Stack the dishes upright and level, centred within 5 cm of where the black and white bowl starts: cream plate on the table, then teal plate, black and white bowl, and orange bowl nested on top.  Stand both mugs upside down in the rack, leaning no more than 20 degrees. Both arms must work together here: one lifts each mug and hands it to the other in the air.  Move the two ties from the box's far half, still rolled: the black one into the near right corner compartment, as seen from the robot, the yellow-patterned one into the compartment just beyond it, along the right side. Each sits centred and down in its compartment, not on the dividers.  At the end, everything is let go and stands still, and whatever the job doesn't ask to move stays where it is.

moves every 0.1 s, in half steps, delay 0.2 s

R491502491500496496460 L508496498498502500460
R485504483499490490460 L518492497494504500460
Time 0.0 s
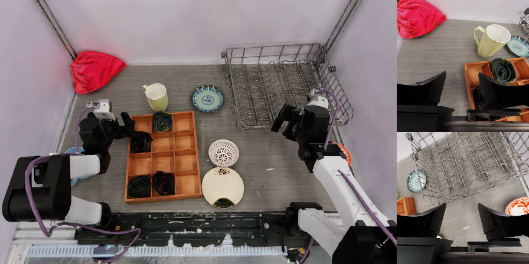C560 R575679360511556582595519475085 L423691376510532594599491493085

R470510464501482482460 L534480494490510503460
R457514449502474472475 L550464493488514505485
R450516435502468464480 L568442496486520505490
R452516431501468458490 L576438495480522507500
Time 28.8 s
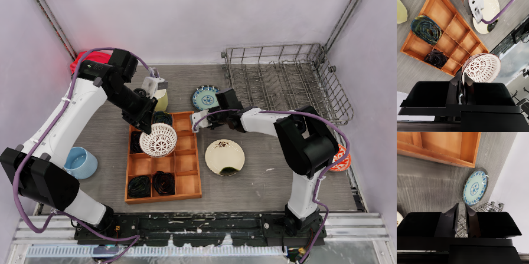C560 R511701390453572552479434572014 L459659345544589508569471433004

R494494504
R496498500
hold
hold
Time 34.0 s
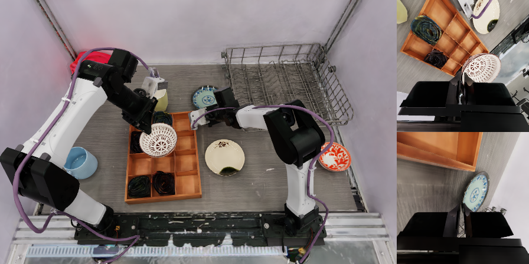C560 R509707396452572550477434572005 L459659345544589508569471433004

R499328480512506507497
R490350497519504509497
R489358485523504511497
R486370467523502511497
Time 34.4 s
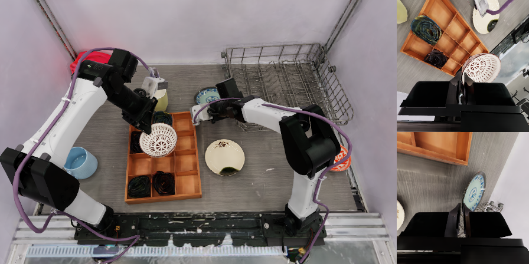C560 R512694391455576547478440577004 L459659345544589508569471433004

R488390439521502509497
R493402422521502511497
R495422426521502511497
R497440428519504511497
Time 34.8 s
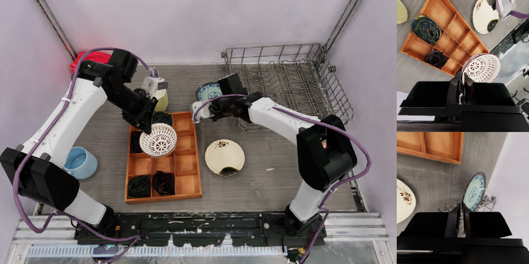C560 R513682384455575550479438575004 L459659345544589508569471433004

R500450432519504509497
R499452426521506511497
R493448454521504511497
R493446454521506513497
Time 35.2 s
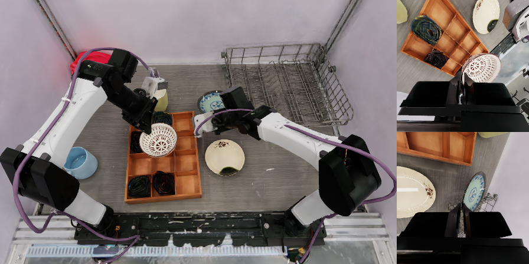C560 R515680369456575550479438576004 L459659345544589508569471433004

R495448454523506513497
R500456434521506513497
R495454454521504513497
R495452456521506515497
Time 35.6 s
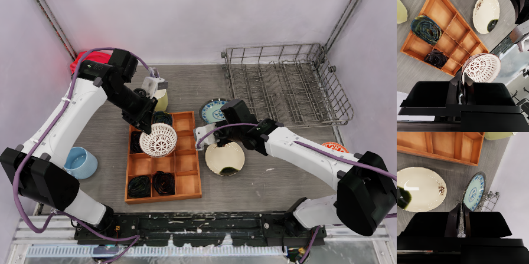C560 R517680358457575551480437575004 L459659345544589508569471433004

R499456454521508513497
R504466434519508511497
R497462452517506513497
R501468456517510513497
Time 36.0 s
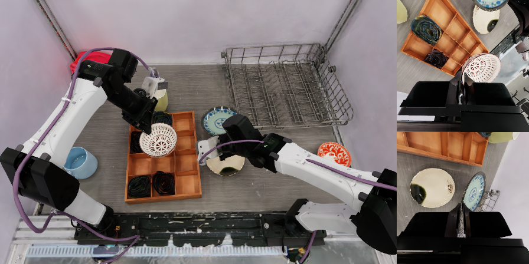C560 R518678347457573553480435574004 L459659345544589508569471433004

R505480454517512513497
R508490437517512509497
R506508437517510511497
R505520454517514513497
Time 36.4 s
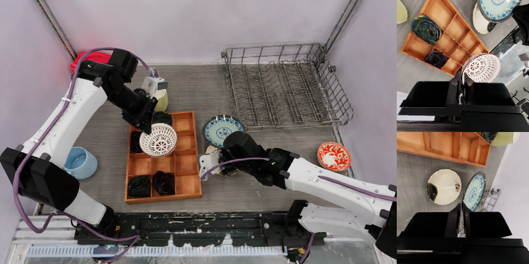C560 R520679336457572554481434573004 L459659345544589508569471433004

R506520476517516513497
R498522492517516515497
R486510507519514521497
R479508511520512525497
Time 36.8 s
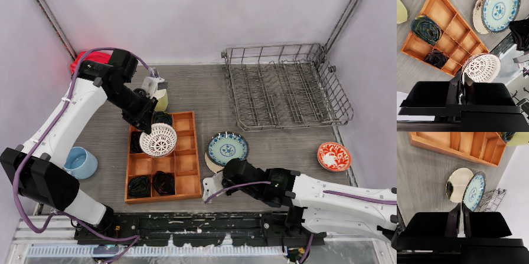C560 R523687325460574554478435573004 L459659345544589508569471433004

R477506511517510523497
R473498512517508521497
R471492516517508521497
R471488518517506521497
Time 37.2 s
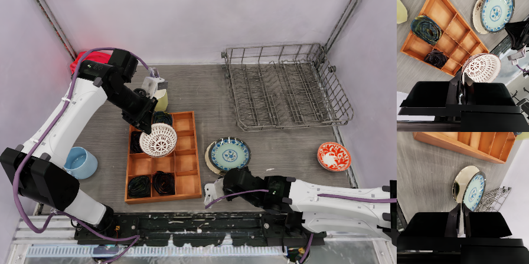C560 R525694323461573556481434573004 L459659345544589508569471433004

R475488520517506519497
R475486518517506519497
R475486518517506519497
R477486517517504517497
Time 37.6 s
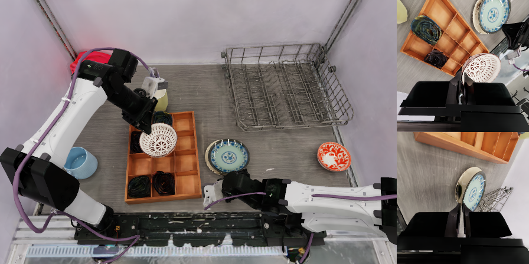C560 R524698323461572557482434573004 L459659345544589508569471433004

R477484517515504517497
R477478517515504517497
R477472517515504517497
R477470517515504517497
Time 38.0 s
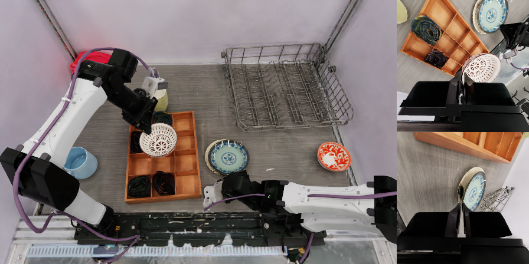C560 R524700323461572557483433572004 L459659345544589508569471433004

R479472515515504515497
R481472515515504515497
R481474513513504513497
R483478511511502511497
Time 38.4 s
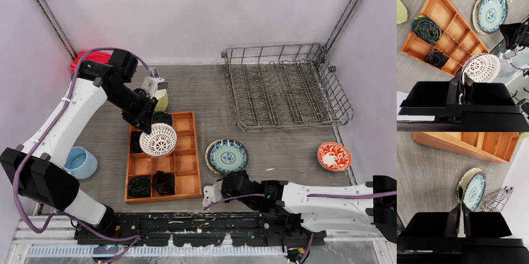C560 R523700324460570558484432571004 L459659345544589508569471433004

R487482509507502510497
R490488505504500508497
R494494502
hold
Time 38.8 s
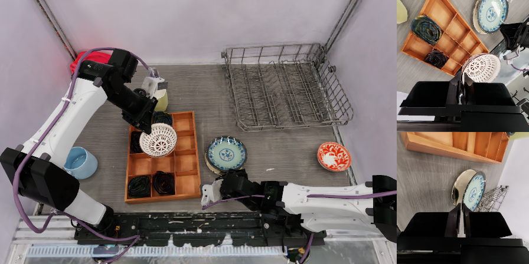C560 R522697325458566562489428568004 L459659345544589508569471433004

hold
hold
hold
hold
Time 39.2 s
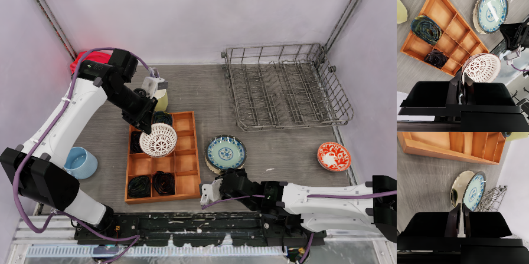C560 R521696326457564563490427568004 L459659345544589508569471433004

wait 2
R500516498498498496497
R498526498496498494497
R498528500496498494497
R496530500496498496497
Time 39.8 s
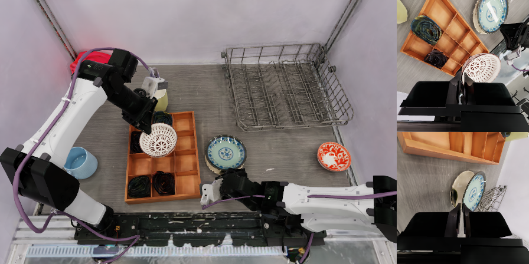C560 R521697326457564563490427568004 L459659345544589508569471433004

R494524500
R492524499
R492516499
R492516499
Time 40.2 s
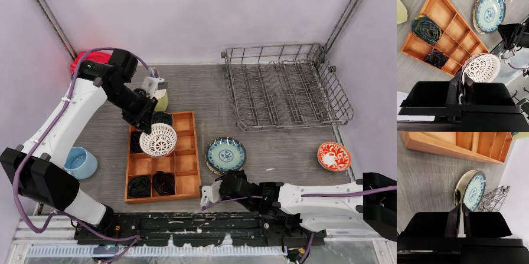C560 R521701326458566562488428568004 L459659345544589508569471433004

R492516501
R492522501
R496522500
R494514498
